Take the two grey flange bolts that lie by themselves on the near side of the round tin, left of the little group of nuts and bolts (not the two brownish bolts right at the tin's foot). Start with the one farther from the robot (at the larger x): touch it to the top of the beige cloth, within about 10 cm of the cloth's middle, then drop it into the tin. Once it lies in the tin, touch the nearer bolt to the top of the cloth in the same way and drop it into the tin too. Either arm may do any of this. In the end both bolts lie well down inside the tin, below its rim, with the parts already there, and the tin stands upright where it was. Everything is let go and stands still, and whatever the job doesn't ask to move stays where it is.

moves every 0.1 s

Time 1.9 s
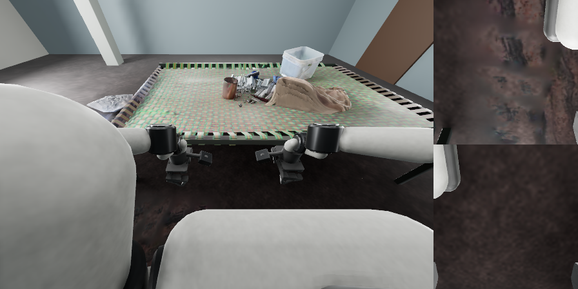C546 R561617324501600502502498600089e615528270 L468617322499600498500498400089e415528269

R500483500 L500483500 B500500502
R503468501 L501469497
R503447501 L501447498
R507436505 L500437498e505457478
R507435504e492455475 L499436498e508456476
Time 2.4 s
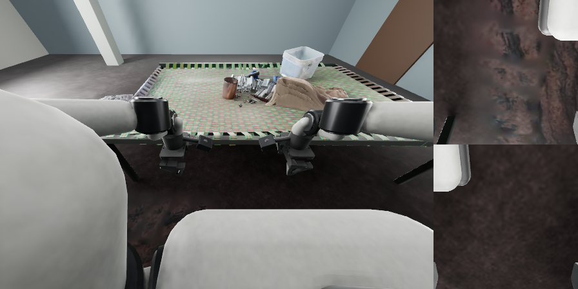C546 R559596323500600499501501600089e614518265 L469596322499600499500499400089e416517263

R506439503e490459475 L498438500
R506448505 L497452500
R504457506503501499500 L499462498
R504481500 L500482496
R504494501 L500495496e504493495
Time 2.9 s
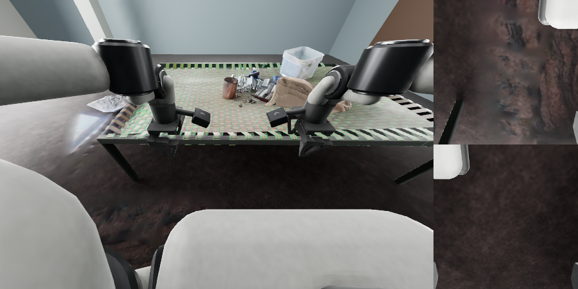C546 R560577324502600502501498600089e611506257 L468577323499600500500500400089e418506256

R504500501 L501502496e503495498
R503500501e498496497
R503501500 L502499501
R503499503
R502499503
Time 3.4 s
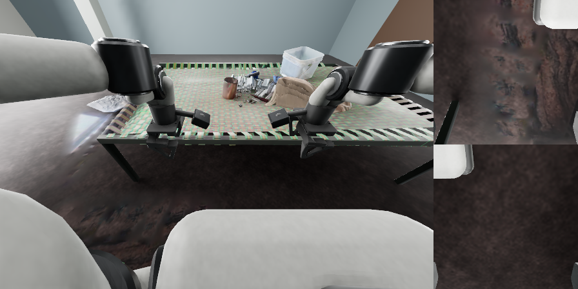C546 R561577323502600500502500600089e611506257 L468577322499600498501498400089e418505255

hold
hold
hold
R500493500e500493500 L501494500e500493501
R500485501e500485500 L500487500e500486500
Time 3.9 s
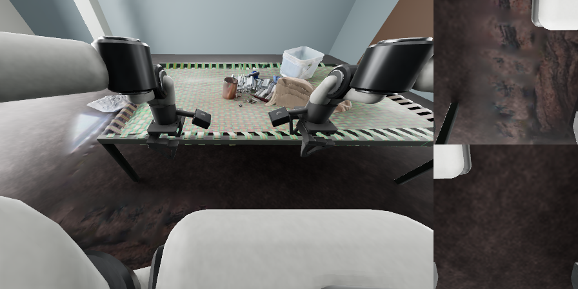C546 R561576324502600502502498600089e611505256 L469576322499600498500498400089e419505255

R500481500e501480501 L499481501e499481501
R500480499e501477502 L498478500e498477502
R500479498e501476501 L499477500e499476501
R500479499e501477502 L498478501e499476501
R500478499e502475503 L498478500e498475502
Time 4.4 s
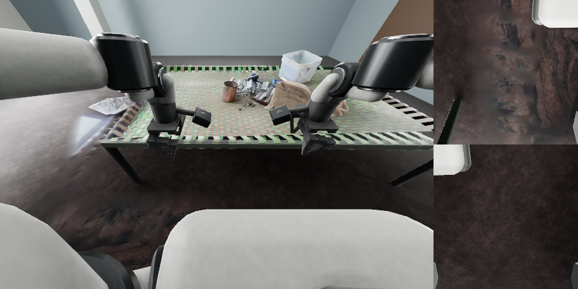C546 R562576324502600502503498600089e611505256 L469576322499600498500498400089e419505255

R500479498e501476502 L498477500e499475501
R500478500e502476502 L498478500e498476502
R499478498e502475503 L499478499e498475503
R500478498e502475502 L498478499e498475502
R500478499e502476503 L499477501e498476502
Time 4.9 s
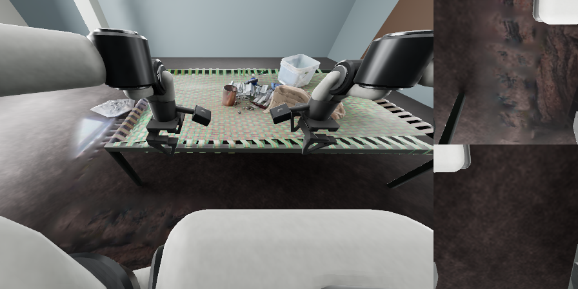C546 R562575324502600502502497600089e610505255 L469575322499600499500499400089e419504254

R500479498e502475504 L498478500e498475503
R500481498e502477503 L498479499e498476502
R500486499e501484502 L499485500e499484500
R500494499e501492502 L498493500e499492501
R500498499e502496502 L498499500e498496502
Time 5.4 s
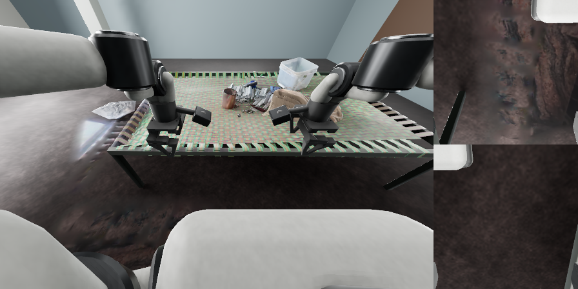C546 R561576324502600502502498600089e611505256 L469575322499600499499499400089e419504255

Re502496503 L498500499e498497502
Re502496503 L498499499e498497502
L498499499
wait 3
B505499500
B510498500
B515497500
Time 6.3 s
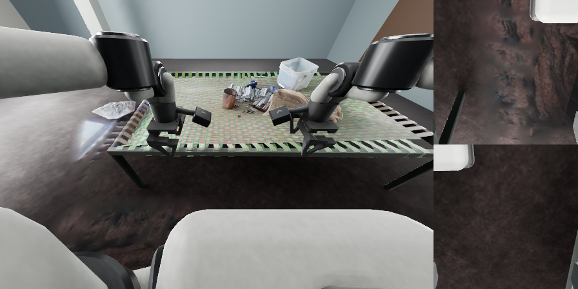C546 R561576324502600502502498600089e611505256 L469576322499600498499498400089e419505255

B518497500
B519496500
B519496500
B519496500
B519496500
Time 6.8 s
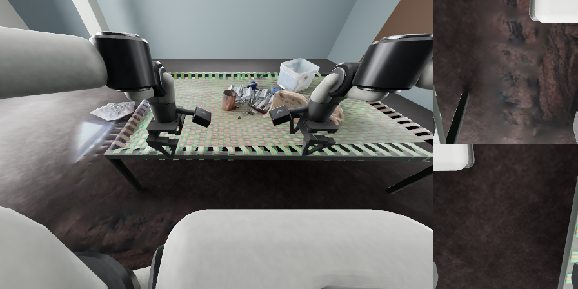C546 R561576324502600502502498600089e611505256 L469576322499600498500498400089e419505255

B519496500
B519496500
B519495500
B519495500
B519495500
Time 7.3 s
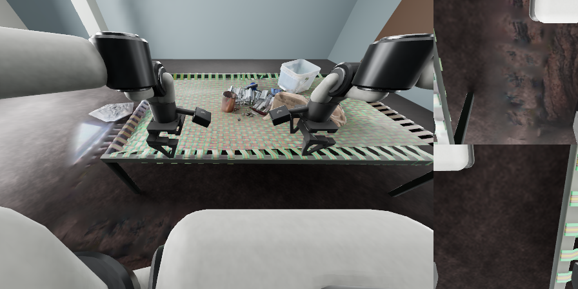C546 R561576324502600501502498600089e610505256 L469576322499600498500498400089e419505255

B519496500
B519496500
B519496500
B520496500
B520496500
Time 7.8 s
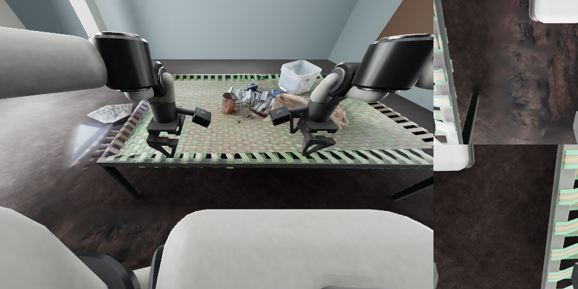C546 R561576324502600501502498600089e611505256 L469576322499600498500498400089e419505255

B520496500
B519496500
B519495500
B519495500
B519495500
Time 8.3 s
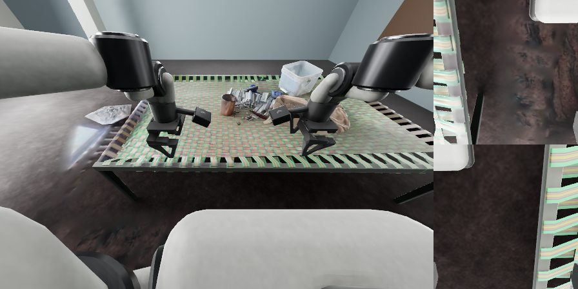C546 R561576324502600501502498600089e610505256 L469576322499600498500498400089e419505255

B519496500
B519496500
B519496500
B519496500
B519496500
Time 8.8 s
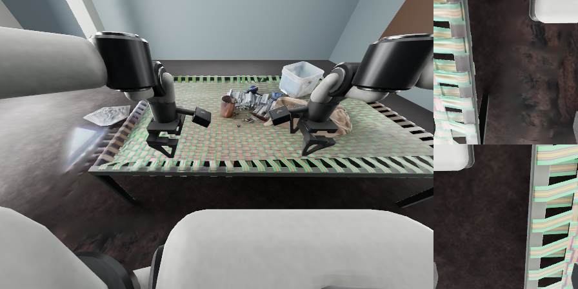C546 R561576324502600501502498600089e611505256 L469576322499600498500498400089e419505255

B519496500
B519496500
B519495500
B519495500
B519495500
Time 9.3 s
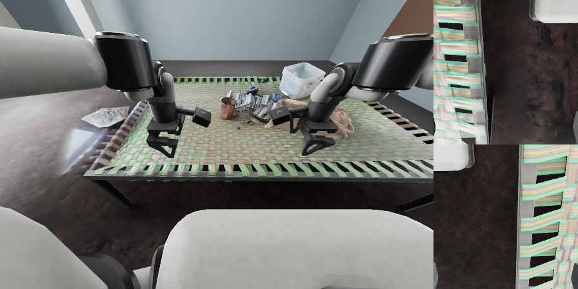C546 R561576324502600501502498600089e610505256 L469576322499600498500498400089e419505255

B519496500
B520496500
B520496500
B520496500
B519496500
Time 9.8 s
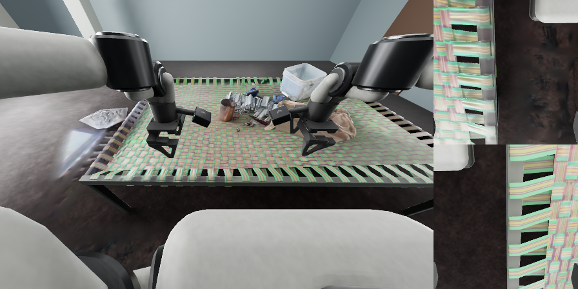C546 R561576324502600501502498600089e611505256 L469576322499600498500498400089e419505255

B519496500
B519496500
B519495500
B519495500
B519495500
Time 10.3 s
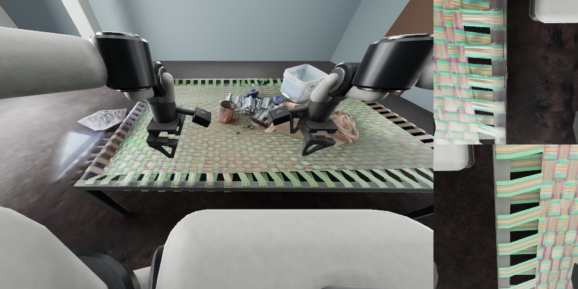C546 R561576324502600501502498600089e610505256 L469576322499600498500498400089e419505255

B519496500
B519496500
B519496500
B519496500
B519496500
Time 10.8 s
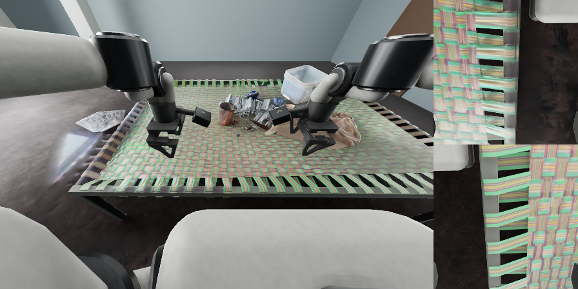C546 R561576324502600501502498600089e611505256 L469576322499600498500498400089e419505255

B519496500
B519496500
B519495500
B520495500
B520495500
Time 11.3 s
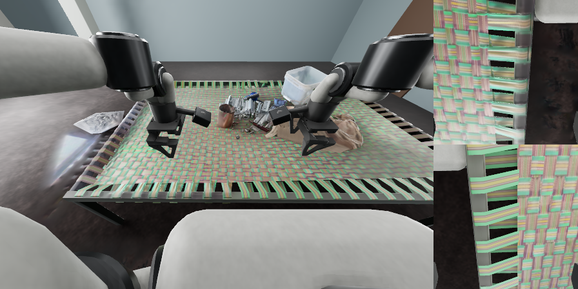C546 R561576324502600501502498600089e610505256 L469576322499600498500498400089e419505255

B520496500
B519496500
B519496500
B519496500
B519496500
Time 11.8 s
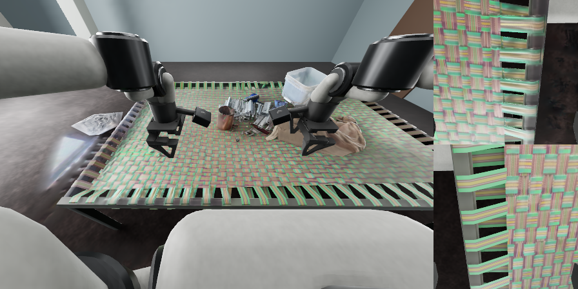C546 R561576324502600501502499600089e611505256 L469576322499600498500498400089e419505255

B519496500
B519496500
B519496500
B519495500
B519495500
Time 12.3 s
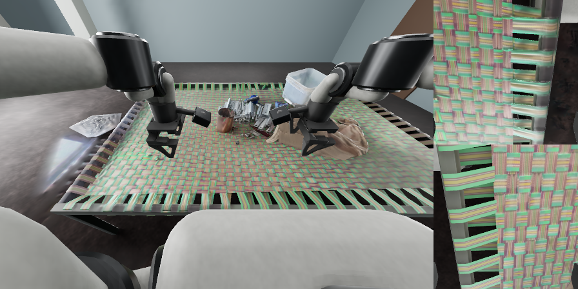C546 R561576324502600501502499600089e610505256 L469576322499600498500498400089e419505255

B519495500
B519496500
B519496500
B519496500
B519496500
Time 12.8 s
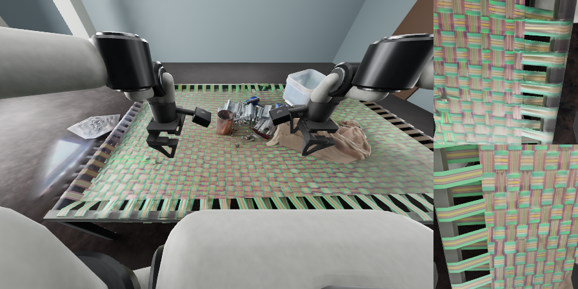C546 R561576324502600501502499600089e611505256 L469576322499600498500498400089e419505255

B520496500
B520496500
B520496500
B519495500
B519495500
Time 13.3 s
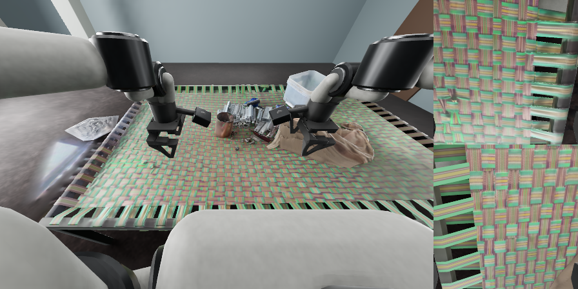C546 R561576324502600501502499600089e610505256 L469576322499600498500498400089e419505255

B519495500
B519496500
B519496500
B519496500
B519496500
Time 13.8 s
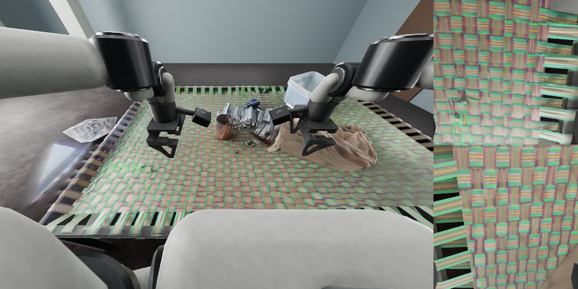C546 R561576324502600501502499600089e611505256 L469576322499600498500498400089e419505255

B519496500
B519496500
B519496500
B519495500
B519495500
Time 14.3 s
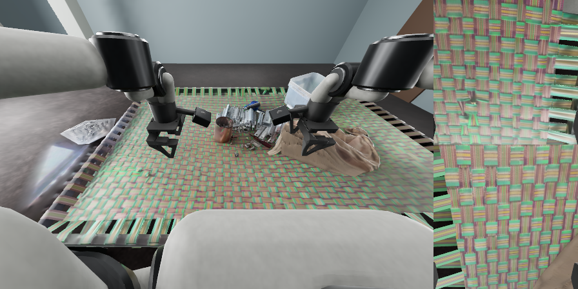C546 R561576324502600501502499600089e610505256 L469576322499600498500498400089e419505255

B519495500
B519496500
B520496500
B520496500
B520496500
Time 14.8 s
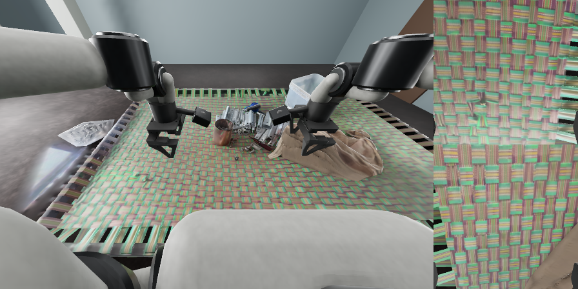C546 R561576324502600501502499600089e611505256 L469576322499600498500498400089e419505255

B519496500
B519496500
B519496500
B519495500
B519495500
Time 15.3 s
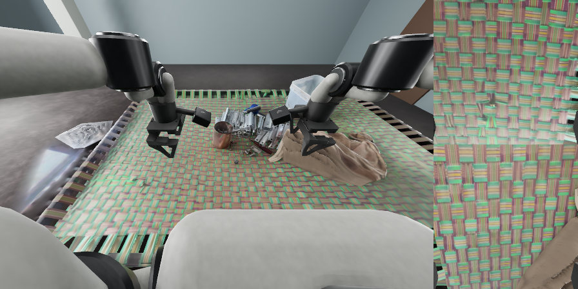C546 R561576324502600501502499600089e610505256 L469576322499600498500498400089e419505255

B519495500
B519496500
B519496500
B519496500
B519496500
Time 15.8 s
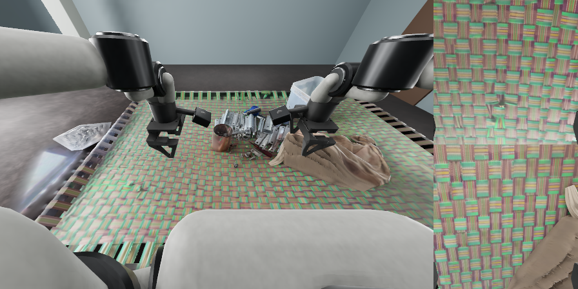C546 R561576324502600501502499600089e611505256 L469576322499600498500498400089e419505255

B519496500
B519496500
B519496500
B519496500
B519495500
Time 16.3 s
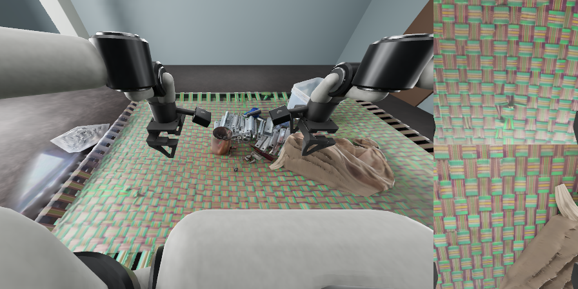C546 R561576324502600501502499600089e611505256 L469576322499600498500498400089e419505255

B519495500
B520495500
B520496500
B520496500
B519496500
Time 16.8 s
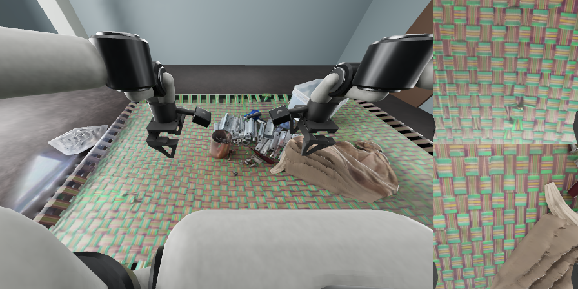C546 R561576324502600501502499600089e611505256 L469576322499600498500498400089e419505255

B519496500
B519496500
B519496500
B519496500
B519495500
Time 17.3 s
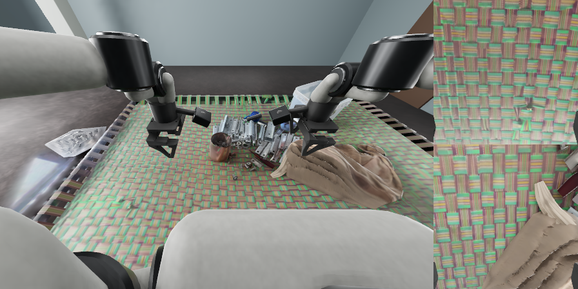C546 R561576324502600501502499600089e610505255 L469576322499600498500498400089e419505254

B514496500
B509497500
B505498500
hold
hold
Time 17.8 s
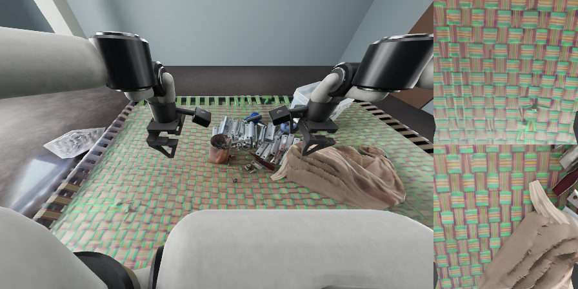C546 R561576324502600501502499600089e611505256 L469576322499600498500498400089e419505255

hold
R494511507500493500460
R488523514500486500460
R480539521498479500460
R475549525498475501479
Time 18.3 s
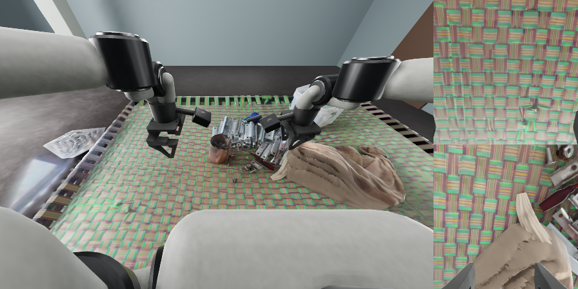C546 R557585331502600502481498598037e610510265 L469576322499600498500498400089e419505255

R472553528499472501494e490524545
R471553527498471501500e487527544
R471550530499473500500
R470551529499474501500
R471553526499474501500
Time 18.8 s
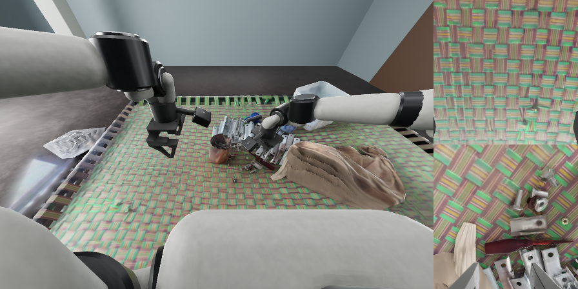C546 R545612345502600500438501578034e603525286 L469576322499600498500498400089e419505255

R472555525499475501500
R475553520499474501500
R477552516499473502500
R485542508499476501500
R491533504499481501500
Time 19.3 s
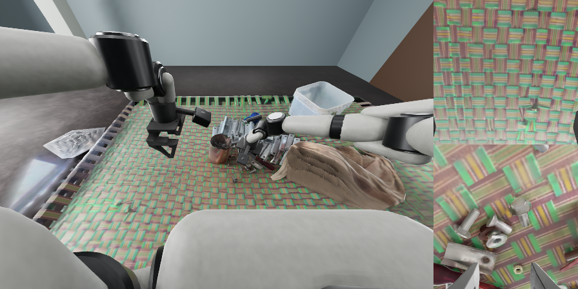C546 R537636354502600499411502545034e592542298 L469576322499600498500498400089e419505255

R494523500499486501500
R495518502500490501500
R497510500500495501500
R497504499
hold
